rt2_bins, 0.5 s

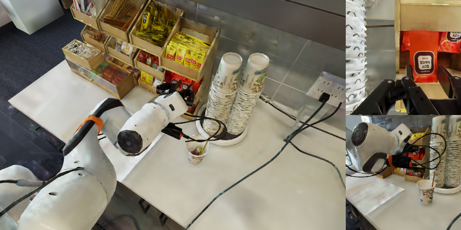R 638 -202 249, 94 11 -32, -12 99 -1, 42. Camera 170 -472 836, 47 32 -82, 57 -83 0

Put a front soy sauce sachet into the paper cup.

0 128 128 128 128 129 128 135
